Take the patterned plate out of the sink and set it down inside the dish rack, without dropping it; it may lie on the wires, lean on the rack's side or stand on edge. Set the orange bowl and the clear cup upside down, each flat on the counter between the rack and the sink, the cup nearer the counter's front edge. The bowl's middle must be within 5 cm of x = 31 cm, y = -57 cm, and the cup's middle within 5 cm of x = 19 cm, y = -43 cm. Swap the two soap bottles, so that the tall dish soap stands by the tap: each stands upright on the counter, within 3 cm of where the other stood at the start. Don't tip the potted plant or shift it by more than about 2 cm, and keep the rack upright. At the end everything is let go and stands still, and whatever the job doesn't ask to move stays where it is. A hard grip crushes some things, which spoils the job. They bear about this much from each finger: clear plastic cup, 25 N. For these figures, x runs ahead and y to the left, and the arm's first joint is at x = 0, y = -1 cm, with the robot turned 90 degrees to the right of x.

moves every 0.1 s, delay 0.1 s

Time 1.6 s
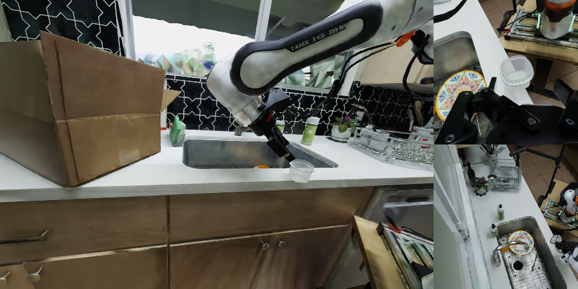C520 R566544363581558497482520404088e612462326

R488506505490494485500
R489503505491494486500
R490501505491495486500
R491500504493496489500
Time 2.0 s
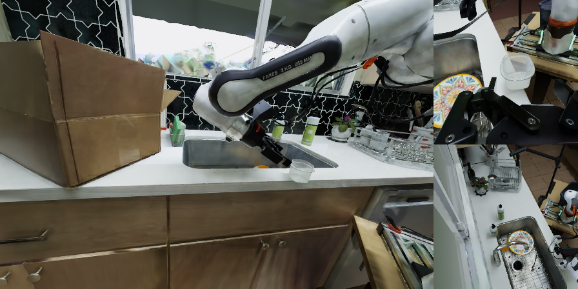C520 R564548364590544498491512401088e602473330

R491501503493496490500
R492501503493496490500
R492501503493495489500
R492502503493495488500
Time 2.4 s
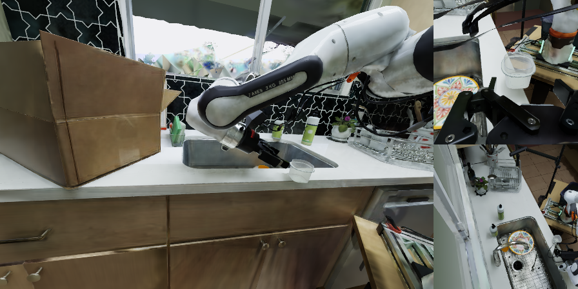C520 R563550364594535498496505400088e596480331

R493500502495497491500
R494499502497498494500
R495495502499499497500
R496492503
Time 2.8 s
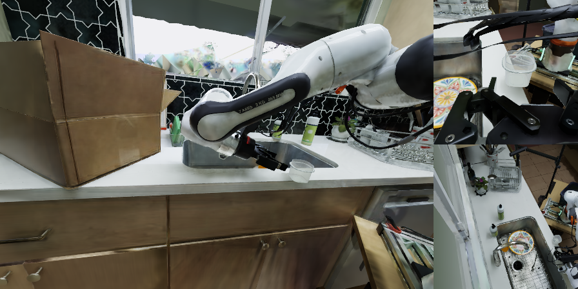C520 R562552364596528500500500400088e592486331

R497491502
R498491502
R498494501
R499498501
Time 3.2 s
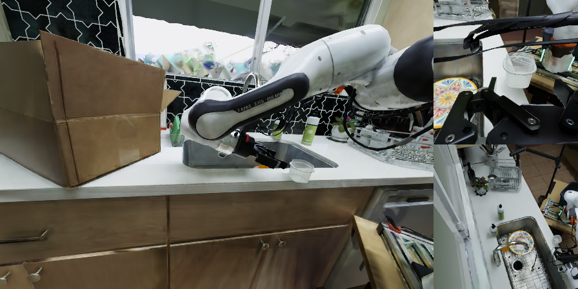C520 R561550365596528500500500400088e592487331

hold
hold
hold
hold
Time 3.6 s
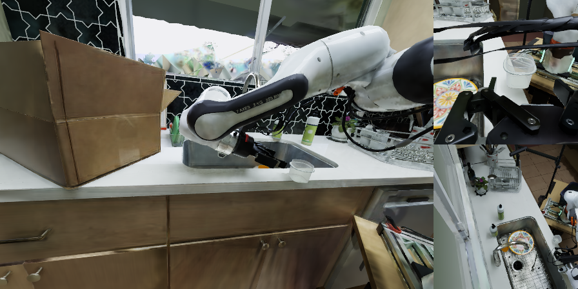C520 R561550365596527501501500400088e591488331

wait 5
R515502500500503500500
R530505500500505500500
R529505500500505500500
R538509497500504502500
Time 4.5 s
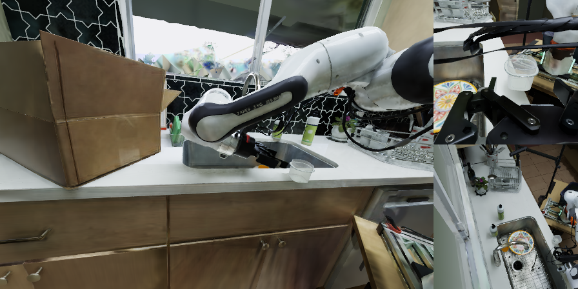C520 R564550366597525499499500400088e592487332

R544513494500503503500
R548514491501502504500
R551513490501502504500
R544511489502502504500
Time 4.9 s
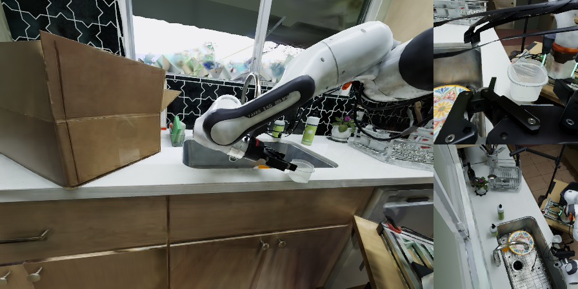C520 R573553367597523497498498400088e597481333

R537509488502502504500
R527507488502501504500
R519507488502501504500
R513506489502502504500
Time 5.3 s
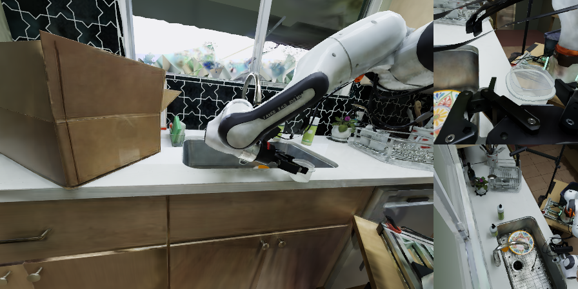C520 R582555367597523497498498400088e602475333

R509506490502502505500
R507506491502502505500
R506506491502502505500
R506506491502503505485
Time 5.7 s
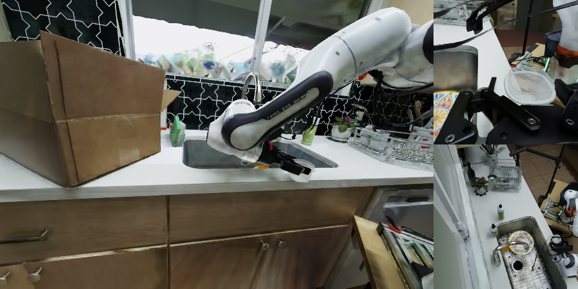C520 R583555367597523498498499400088e603473333

R506504492501502504485
R505502495500501502487
R503501497
R501501498
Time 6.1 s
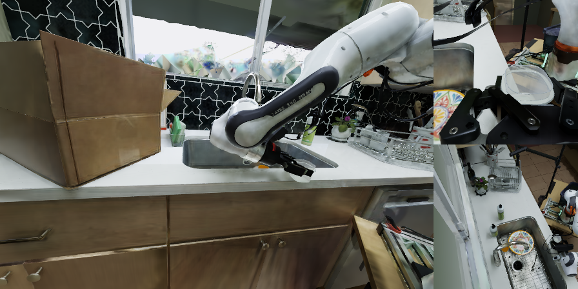C520 R584556365596527496496500400073e605471332

hold
R498501500
R498501501
R498501501
R498501501
R498501501
R498494501
R498487501
R498471501
R498456501
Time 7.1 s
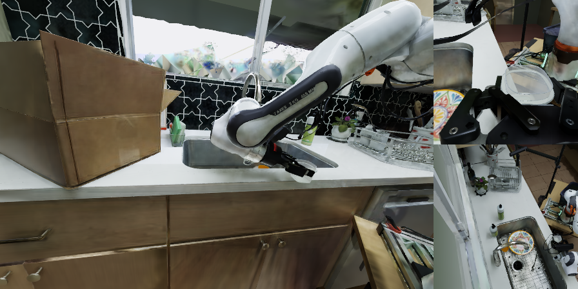C520 R585555364596527497496500400073e606470332

R499459501
R500469501
R501481501
R502489500
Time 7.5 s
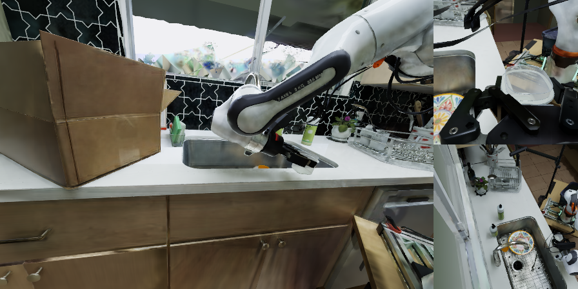C520 R584547364596529497496501400073e608467331

R502492500498500497500
R502492500498500497500
R501493500
R500495501
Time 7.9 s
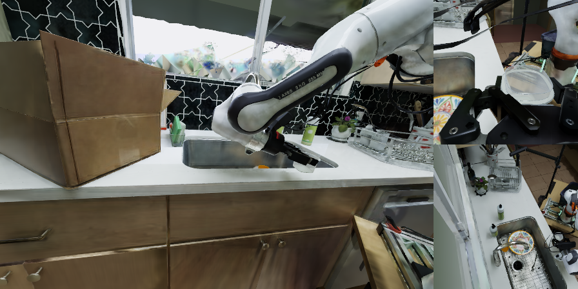C520 R585546364596527496496500400073e608467330

R499497502
R498499502
R498500502
hold
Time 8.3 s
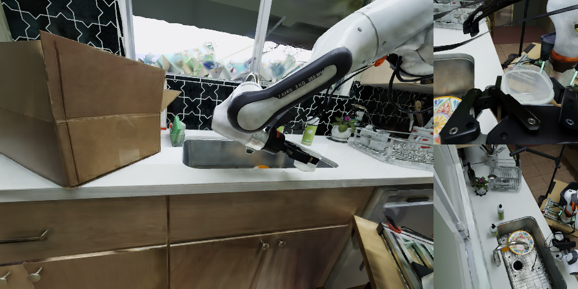C520 R585545364596527496496499400073e608467330

hold
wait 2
R508501507509502499500
R517500512517504498500
R524499516524507497500
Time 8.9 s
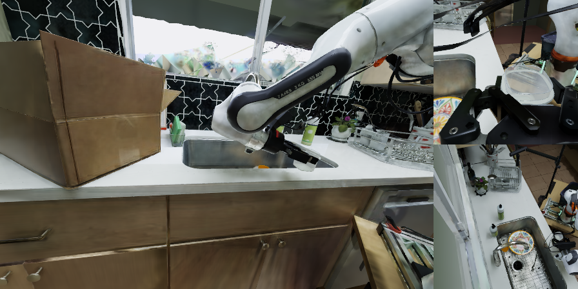C520 R585545365596526496495502400073e608467331

R530499517527508497500
R532498518528507498500
R533496518529507499500
R533495519530506501500
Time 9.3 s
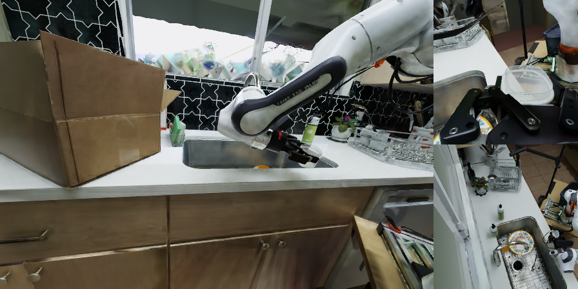C520 R591544371597522494488527404073e609467331

R533494519530506501500
R533494520530506502500
R533494520530506502500
R533494521530506502500
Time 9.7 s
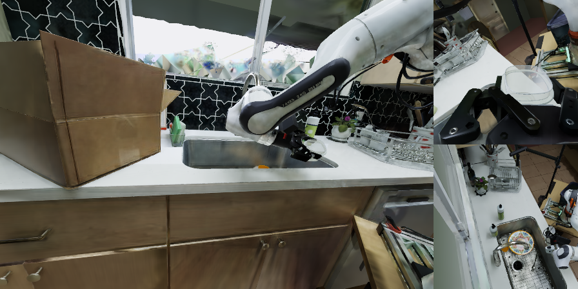C520 R599541378598521493483553417073e612464331

R533494521530506502500
R532493521530506502500
R531493522530506502500
R531493522530506502500
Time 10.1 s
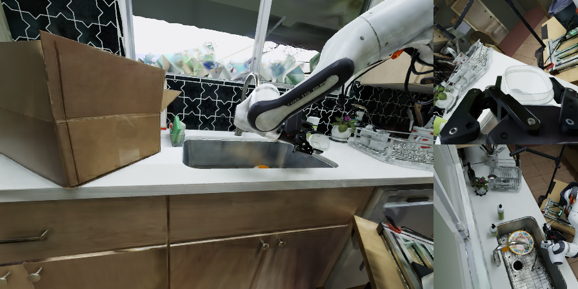C520 R607538385597521491479574437073e615462331

R531493522530506502500
R531494521529506502500
R531494521529506502500
R531495521529505502500
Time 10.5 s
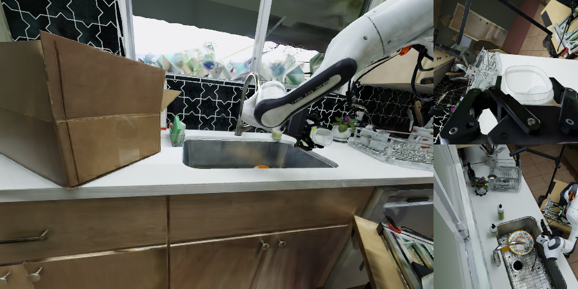C520 R614534393597521490476589462073e618460332

R531496521530505502500
R531497520530505502500
R531497519529506502500
R531499519529506502500
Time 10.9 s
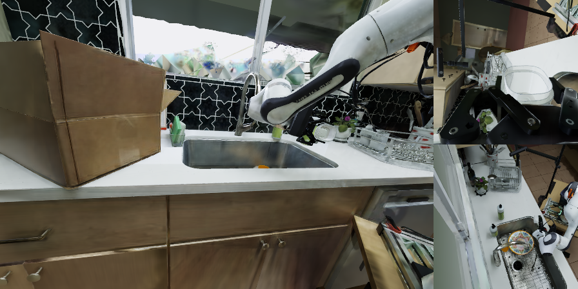C520 R621531400597522489477597491073e621458332

R532500519529506502500
R532502518529505501500
R532503516529505501500
R533506514529505501500
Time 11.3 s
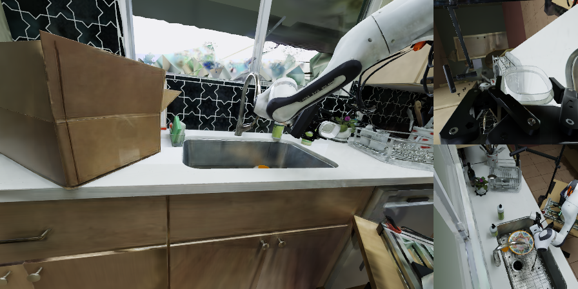C520 R629529406596523488479596520073e624457333

R533507513529505501500
R534510512529505500500
R534511511529504500500
R535514510529504500500
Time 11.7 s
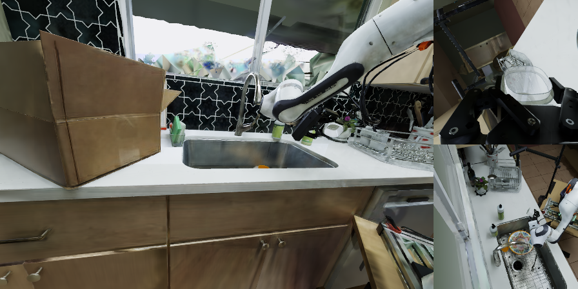C520 R638529411596524487485587547073e626457334

R535516508529504500500
R536518507528504500500
R537519506528504500500
R537521505528504500500
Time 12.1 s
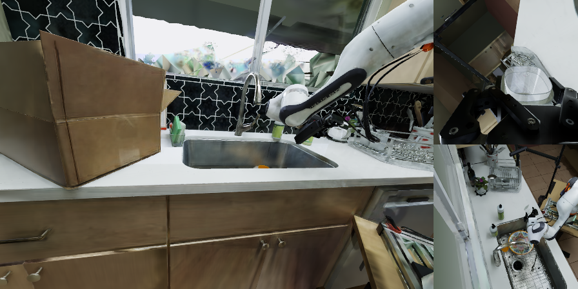C520 R647532415597523488492570571073e628456335

R538523504529503500500
R538526503529503499500
R539529501529503499500
R540533500528503499500
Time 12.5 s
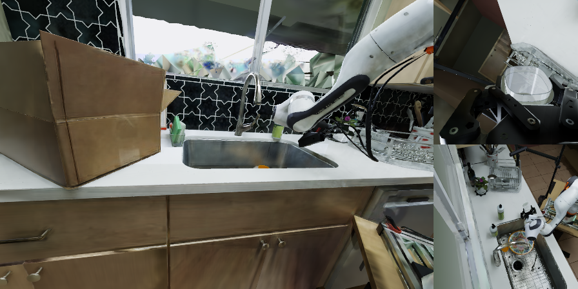C520 R657536418597521489500548588073e629456336

R540536500528503499500
R540540500527502499500
R536541499524502500500
R531539498520501500500
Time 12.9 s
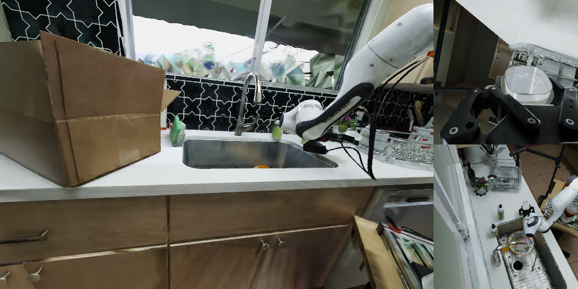C520 R668544419597520490505521598073e631457338

R521529497513500501500
R516526497510499501500
R513524497508499502500
R513524497507499503500
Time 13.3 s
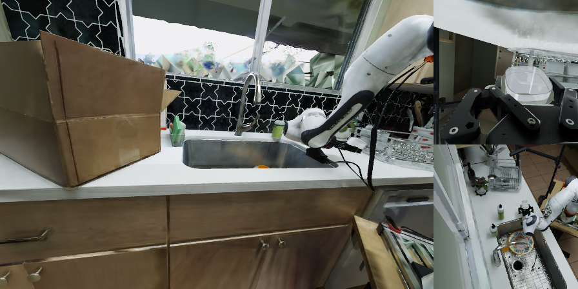C520 R674551419598519492507508599073e630458340

R513524497506499503500
R513522497505499503500
R510519497503499503500
R509518497502499503500
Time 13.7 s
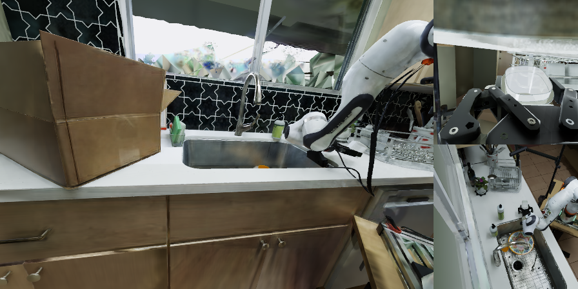C520 R677555419598519492507503600073e630459342

R508518497502499503500
R508519497502499503500
R508519496502499503500
R507517496502499503515
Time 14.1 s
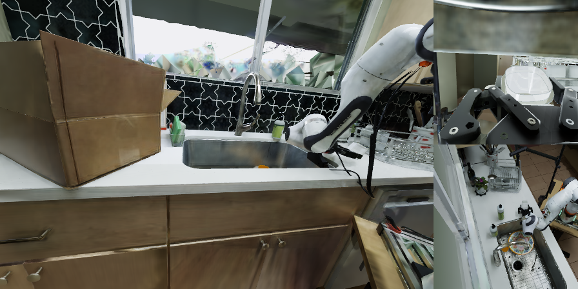C520 R678557419598519492508501600073e629460343

R506514496501499503515
R505512496501499503513
R505511497501499504500
R505511497501499504500
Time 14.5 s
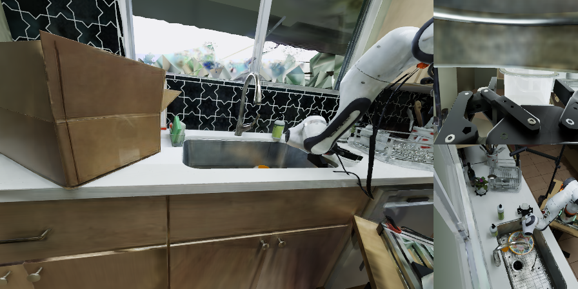C520 R679558419598518492508501600089e629461343

R505511497501499504500
R504509496501499503500
R503505496
R501502497
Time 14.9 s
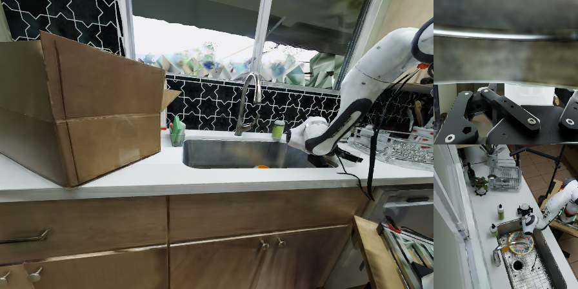C520 R680561419598520493507501600089e630461344

R500499498
R499497499
R499497499
R499498499
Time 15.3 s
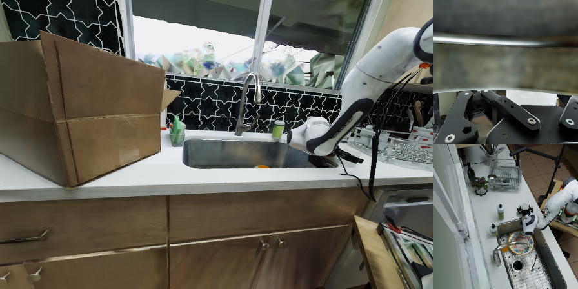C520 R680561418598521493507500600089e630460343

hold
hold
hold
hold
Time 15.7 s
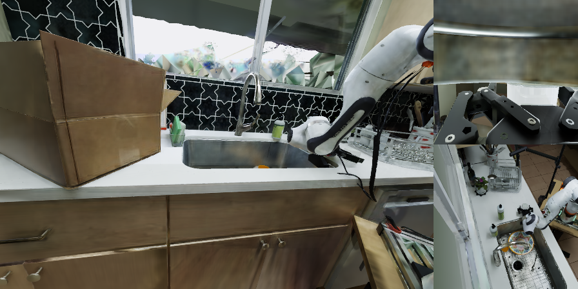C520 R680561418597522493507500600089e630460343

R487496501
R475491502
R462484502
R455477502
R451474500499503499500
R464480498498504499500
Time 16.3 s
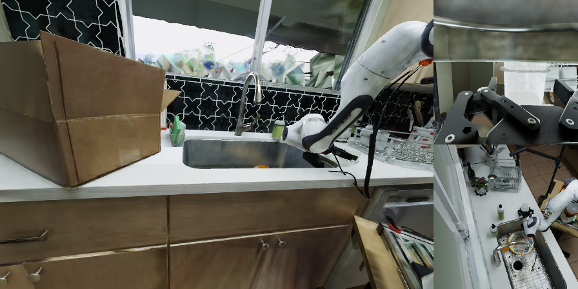C520 R671558420598522497503498600089e629459341

R464485498495502501500
R461490498491500502500
R455492499489499503500
R449495499486497504500
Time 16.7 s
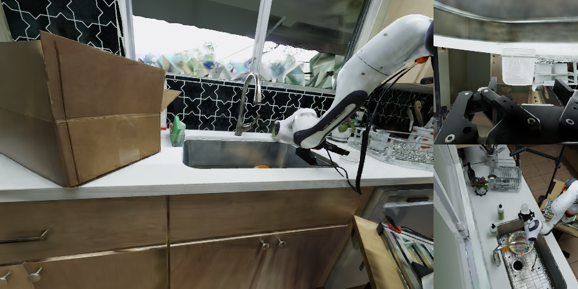C520 R660554421597523499500501600089e627459339

R447499499484496504500
R453502499484496504500
R454506499483495504500
R454509500481494504500
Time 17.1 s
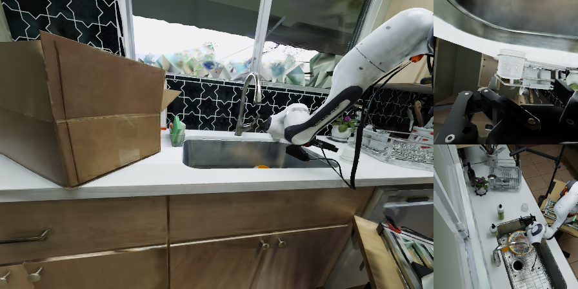C520 R646554422596529505491513599089e624460338

R461509500484495503500
R459513502483494503500
R456516503481492504500
R464516503484494503500
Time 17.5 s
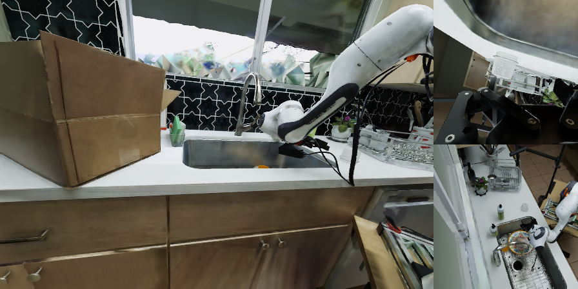C520 R635555423594534509481527594089e623460337

R461518504483493504460
R457521504481491505460
R466518504484494504460
R463519503483493505460
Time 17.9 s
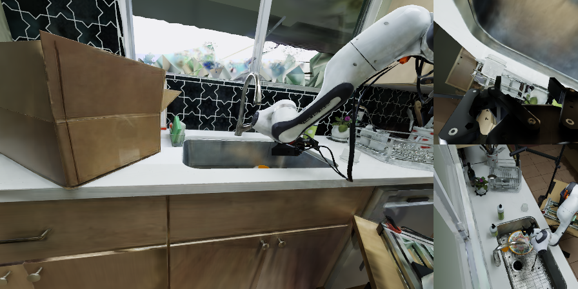C520 R624558424591539514469539587070e620462337

R460521504481491505463
R455524505478489506474
R452526505477488506484
R453528505477487507494
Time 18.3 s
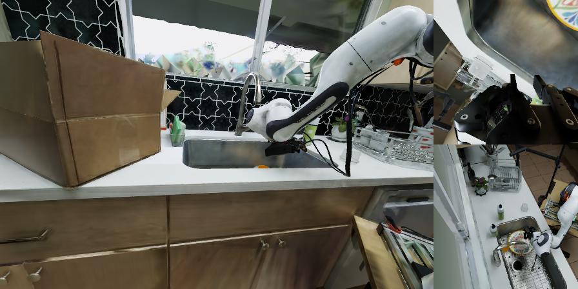C520 R613561425587546518457551575031e619463338

R455529505476487507500
R458531505476488507500
R461532505476488507500
R462536506475488508500
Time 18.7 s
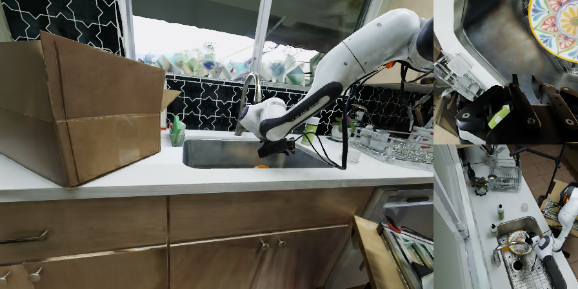C520 R601567426580555522443561555028e617465339

R463539505475488508500
R464543505475488508500
R464546505475488507500
R464549505476489507500
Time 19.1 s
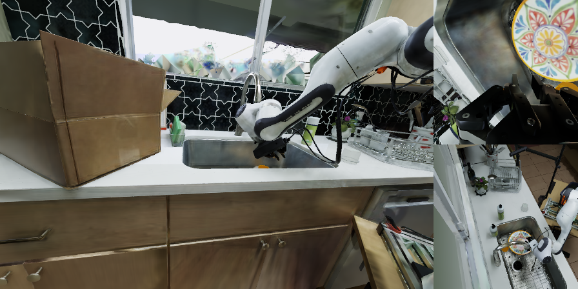C520 R591575428573566520432566531028e615469343

R465551505477489507500
R471544504481492506500
R474546503483493505500
R475548503483493505500
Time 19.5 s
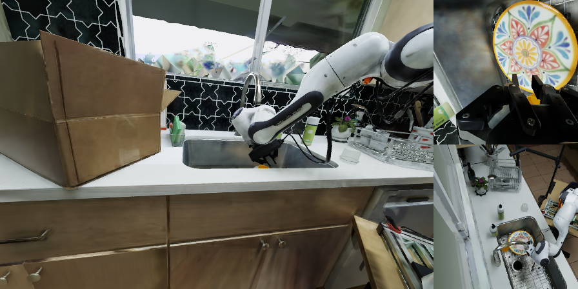C520 R583586429566573517425566510028e613475347

R475550502484493505500
R480541502487496504500
R485539501490498503500
R488536500491499502500
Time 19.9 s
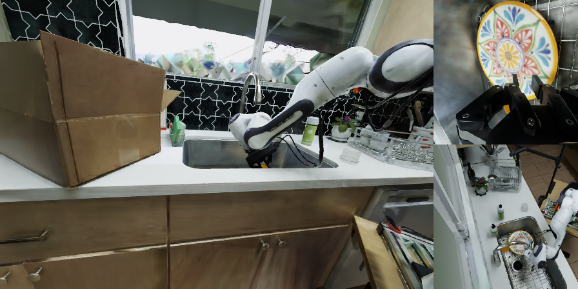C520 R578595430563577514423564497028e611481351

R489534499492500502500
R490532499493500502500
R491529499494500502500
R493526499494501502500
